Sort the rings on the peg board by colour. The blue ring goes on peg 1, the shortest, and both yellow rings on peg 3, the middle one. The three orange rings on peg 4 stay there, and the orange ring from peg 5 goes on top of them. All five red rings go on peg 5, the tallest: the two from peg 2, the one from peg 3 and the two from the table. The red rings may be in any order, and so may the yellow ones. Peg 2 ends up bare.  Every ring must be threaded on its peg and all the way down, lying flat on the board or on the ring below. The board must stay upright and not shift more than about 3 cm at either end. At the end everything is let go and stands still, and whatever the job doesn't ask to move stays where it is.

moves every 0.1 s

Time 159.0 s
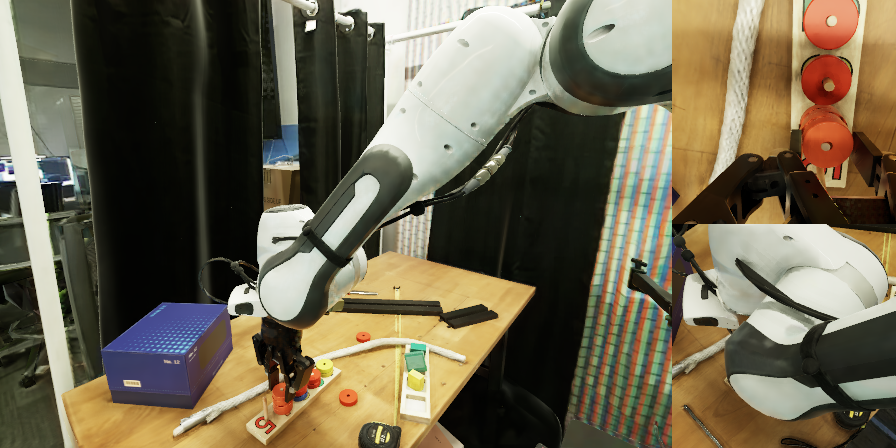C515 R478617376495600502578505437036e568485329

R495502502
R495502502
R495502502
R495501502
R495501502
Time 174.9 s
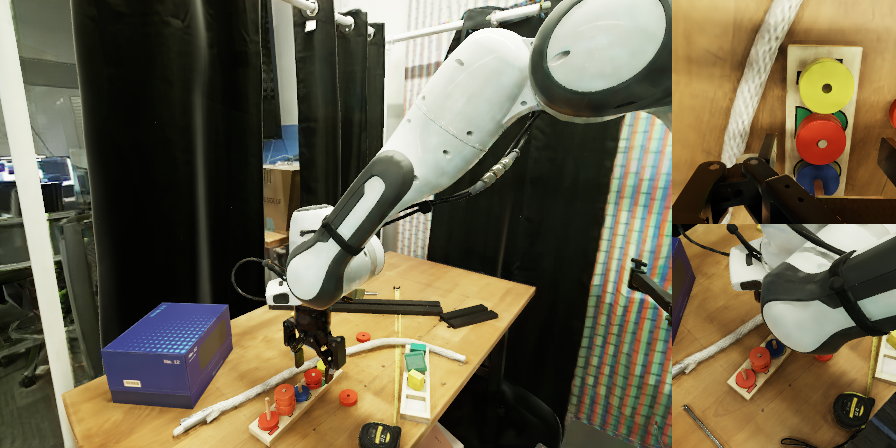C515 R491621392500600499580499440071e570487336

R497502501
R497502502
R497502502
R497502502
R498502502
R498502502
R498502502
R498502502
R497501502
R498500502
R498500502
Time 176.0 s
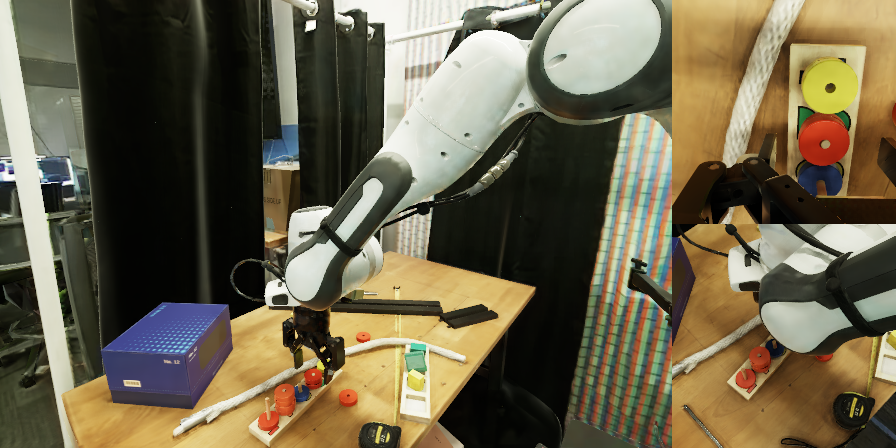C515 R491621392500600499580499440071e570487336

hold
hold
hold
hold
hold
R501500499500500500480
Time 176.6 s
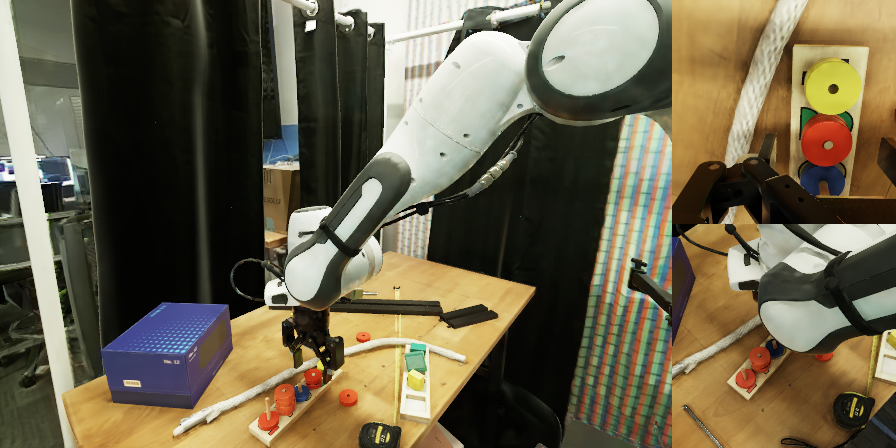C515 R491621392500600499580500440070e569487336

R501500499500500500480
R501500499500500500460
R501500499500500500466
R501500499500500500475
R501499499500500500484
